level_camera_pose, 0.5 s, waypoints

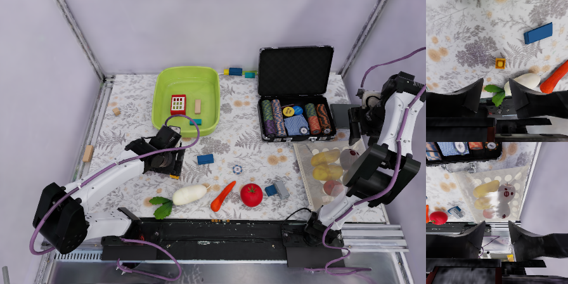R 467 750 443, -1 98 19, 100 1 -1, 59. L -177 854 398, 4 90 43, 98 4 -18, 67. Camera 950, -2 86 51, 100 2 0
R617688361499598519600501499059 L456713349504590543598504482067

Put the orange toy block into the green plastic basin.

R617688361499598519600502499060 L458713350510588545597500477068
